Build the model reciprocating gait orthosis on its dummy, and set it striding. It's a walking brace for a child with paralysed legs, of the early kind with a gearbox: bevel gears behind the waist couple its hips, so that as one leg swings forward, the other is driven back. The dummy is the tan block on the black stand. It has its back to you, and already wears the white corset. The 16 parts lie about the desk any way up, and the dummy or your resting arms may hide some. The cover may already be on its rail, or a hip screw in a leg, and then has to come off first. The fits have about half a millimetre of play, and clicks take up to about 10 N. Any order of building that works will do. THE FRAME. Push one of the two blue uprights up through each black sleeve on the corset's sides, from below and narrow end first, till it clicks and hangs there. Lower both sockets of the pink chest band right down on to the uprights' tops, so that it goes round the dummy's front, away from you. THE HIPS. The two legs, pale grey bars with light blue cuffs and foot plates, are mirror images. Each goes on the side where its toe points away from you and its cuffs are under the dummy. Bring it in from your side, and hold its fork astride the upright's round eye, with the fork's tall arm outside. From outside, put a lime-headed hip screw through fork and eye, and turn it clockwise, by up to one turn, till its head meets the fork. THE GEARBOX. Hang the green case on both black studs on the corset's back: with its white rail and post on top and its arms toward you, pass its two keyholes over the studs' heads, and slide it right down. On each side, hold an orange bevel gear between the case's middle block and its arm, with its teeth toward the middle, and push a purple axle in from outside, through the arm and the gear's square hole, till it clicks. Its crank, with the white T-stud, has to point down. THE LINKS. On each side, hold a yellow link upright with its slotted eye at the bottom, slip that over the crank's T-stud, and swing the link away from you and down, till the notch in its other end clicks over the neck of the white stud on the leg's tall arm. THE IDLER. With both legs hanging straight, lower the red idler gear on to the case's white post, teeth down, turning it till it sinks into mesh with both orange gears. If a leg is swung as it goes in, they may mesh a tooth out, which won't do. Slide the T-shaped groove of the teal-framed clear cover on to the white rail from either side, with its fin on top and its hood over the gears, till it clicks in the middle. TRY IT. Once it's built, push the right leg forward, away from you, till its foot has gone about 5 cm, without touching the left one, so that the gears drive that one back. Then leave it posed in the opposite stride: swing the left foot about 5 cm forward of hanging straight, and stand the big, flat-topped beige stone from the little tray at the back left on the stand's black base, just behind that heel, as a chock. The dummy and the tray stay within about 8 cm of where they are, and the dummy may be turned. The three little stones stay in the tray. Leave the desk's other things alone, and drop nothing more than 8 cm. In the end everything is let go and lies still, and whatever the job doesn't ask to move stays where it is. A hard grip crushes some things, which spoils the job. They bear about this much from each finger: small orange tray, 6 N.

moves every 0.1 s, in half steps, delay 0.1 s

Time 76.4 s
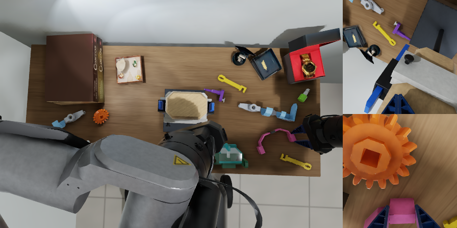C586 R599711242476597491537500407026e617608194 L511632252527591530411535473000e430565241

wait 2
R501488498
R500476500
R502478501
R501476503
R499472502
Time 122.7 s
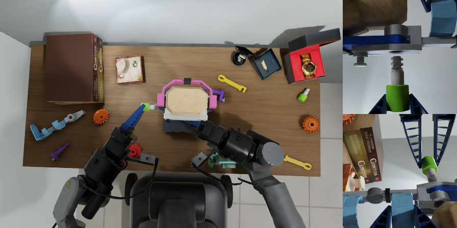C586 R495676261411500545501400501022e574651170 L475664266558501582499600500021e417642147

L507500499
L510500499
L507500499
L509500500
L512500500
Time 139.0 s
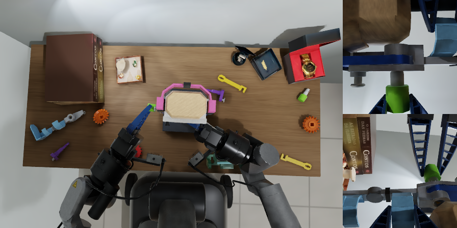C586 R495676261413493549500401486022e573652170 L479665265557501582499600499020e419643148

R501496503 L509498500
R501496503 L509498500
L511498501
L509498500
Re508498507 L507498499
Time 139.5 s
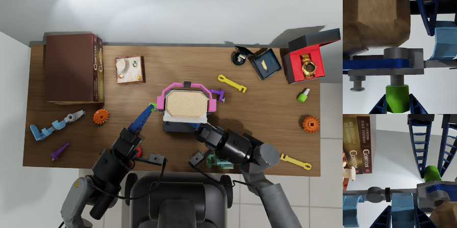C586 R495676262413493549500401486022e573652170 L480665266557501582499600499020e420644148

Re508498507
hold
hold
hold
L503500499501502498514
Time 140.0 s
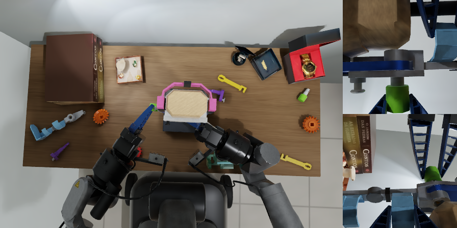C586 R496676262413493549500401486022e574651171 L480665266557501582499600499020e420644148

L503500499501502498512
L499504502498500499508
L494506503
L495504502
L496502500
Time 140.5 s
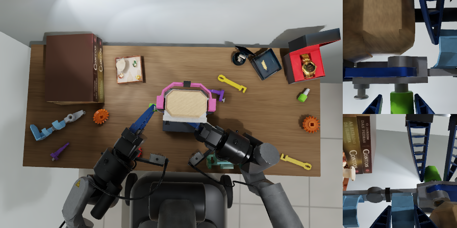C586 R495676262413494549500401486022e574651171 L481664265558500581500600500031e420644148

L490502490
L485502482
L486502480504512505500
L492500482509524508500
L490504490508530509500
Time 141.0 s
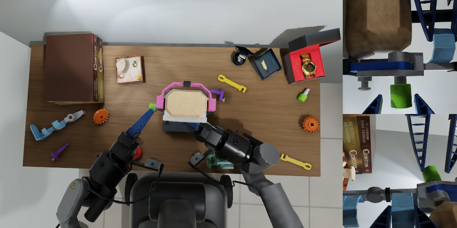C586 R495676262413493549500401486022e574651171 L479664261565499576498600503031e415642149

L490504494507534508500
L486504501507534508500
L485506503507534508500
L485506506505536507500
L483504509503536506500
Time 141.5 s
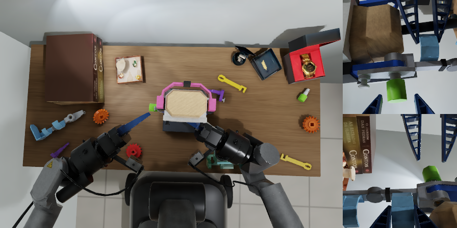C586 R495676262413493549500401486022e574651171 L476666260586501551493599510031e402638165

L486502513504536505500
L488504514505536503500
L492502514505536503500
L496500516506534501500
L501496514509534500500
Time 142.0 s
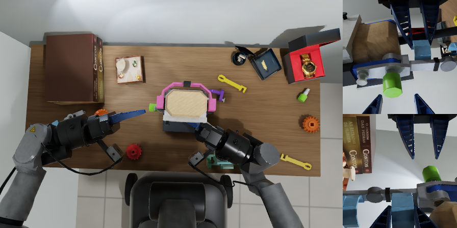C586 R495676262413493549500401486022e574651171 L474666263598501520496599516031e399636188

L508494514509536500500
L514492512509528500500
L515490511509518500500
L512494502507514499500e509482542
L511496501504512500500e508480539
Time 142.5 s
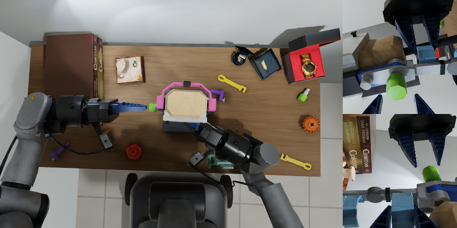C586 R495676262413493549500401486022e574651171 L477664265600500498501597524031e405634206

L509498500503512502500
L505496503504506500500
L503500502457502503500
L501502498414500506500
L500502500404500507500
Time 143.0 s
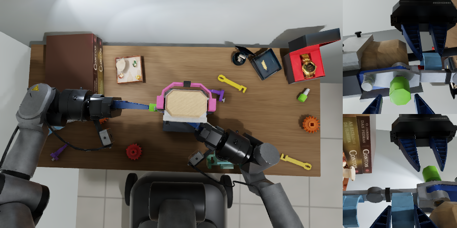C586 R495676262413493549500401486022e574651171 L478664265600500493499600493031e406631212

L499502497404502507500e488472521
L500502500403500509500e490470522
L498506499400502510500
L499502497402500506500
L501502498404500507500
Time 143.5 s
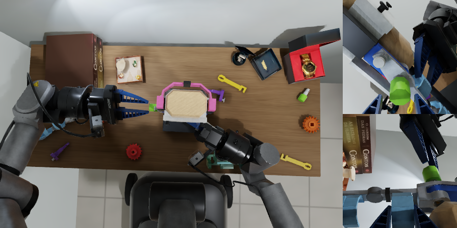C586 R495676262413493549500401486022e574651171 L478665265600500493494552415031e404626216

L499502497403500509500
L498500499403500509500
L497502501404500507500
L500502500402500506500
L503502499402502506500
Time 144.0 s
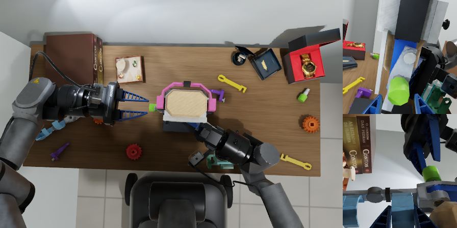C586 R495676262413493549500401486022e574651171 L477665265600500493494460408031e406624219

L501500498404502507500
L501500498401500508500
L501500498401500508500
L501502498404500507500
L501500498404500507500
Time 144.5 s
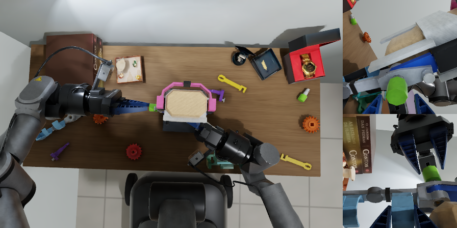C586 R495676262413493549500401486022e574651171 L477665264600500493499402479031e408623222

L501500498402500506500
L500500500402500506500
L501502498404502507500
L501502498402502506500
L501500498445500503500
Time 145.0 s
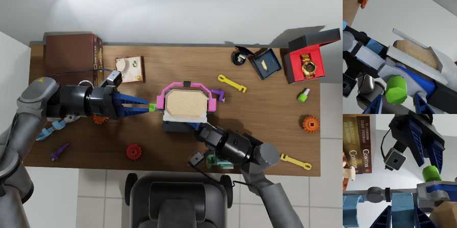C586 R495676262413493549500401486022e574651171 L477665264600501493505426567031e409622224

L501500498490500501500
hold
hold
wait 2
L504502500498500499500
L510500499
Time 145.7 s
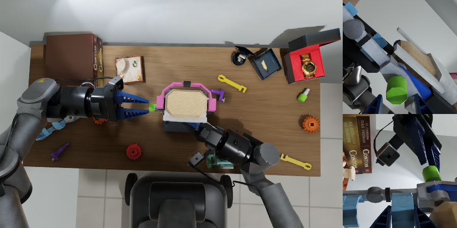C586 R495676262413493549500401486022e574651171 L478665264600501493505429571031e409622223

L513500498497500498500
L513500498
L510500499497498498500
L511500497
L508502498
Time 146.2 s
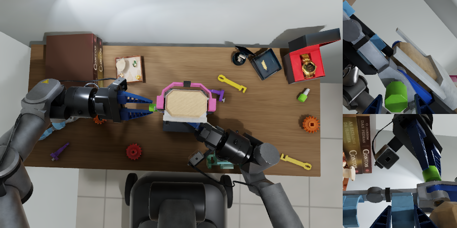C586 R495676262413493549500401486022e574651171 L481665263600499494504431572031e409622223

L507500499498498499500
L504498500
hold
L499500502499500497477
L499500502499500497477
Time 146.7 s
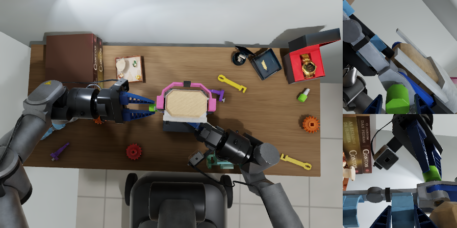C586 R495676262413493549500401486022e574651171 L481664263600498495503431573021e408622223

L503500499500500500487
L501500498500500500488
L500500500500500500488
hold
hold
